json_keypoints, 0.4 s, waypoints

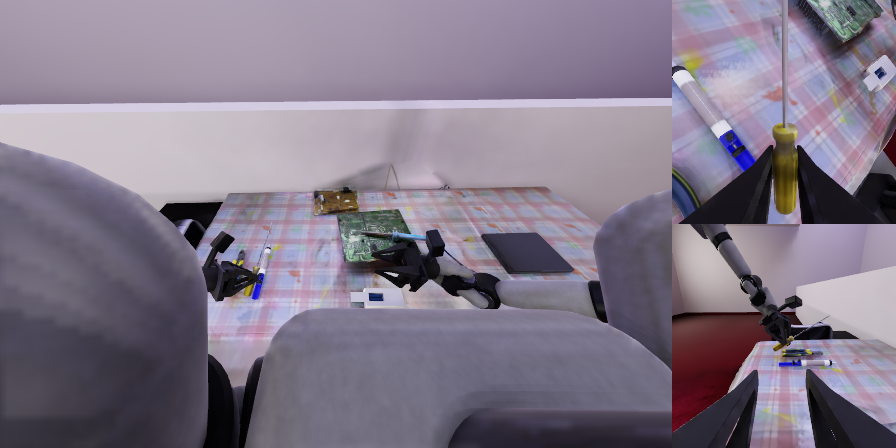R 297 -34 176, -1 99 17, 100 1 1, 39. L 302 283 94, 40 -66 -64, -59 -72 38, 19. Base. Camera 60 60 547, 69 1 -72, 1 -100 0
{"right": {"points": [298.3, -152.4, 155.7, 267.0, -34.6, 176.1, 326.1, -33.8, 176.4]}, "left": {"points": [254.5, 361.8, 170.7, 290.7, 268.6, 101.6, 313.5, 296.4, 87.0]}, "base": [0.0, 0.0, 0.000]}

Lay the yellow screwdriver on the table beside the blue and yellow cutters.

{"right": {"points": [298.7, -154.0, 155.9, 267.2, -36.1, 176.1, 327.5, -35.4, 176.4]}, "left": {"points": [268.6, 414.4, 192.0, 305.7, 362.8, 89.6, 311.4, 381.3, 84.4]}}
